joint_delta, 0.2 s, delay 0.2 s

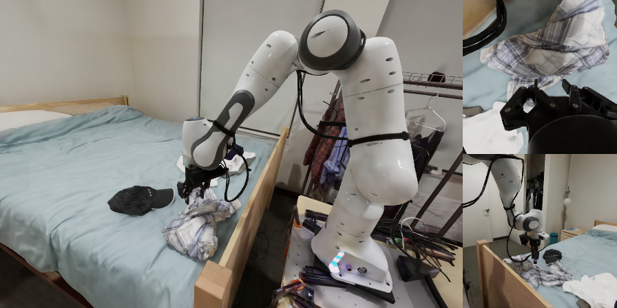R joints -5 24 8 -129 -7 151 34, 539 32 92, -1 0 -100, 43 90 0, 65. Camera 191 527 587, 35 -84 -41, -90 -42 10

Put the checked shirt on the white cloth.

R509534490501490535512501
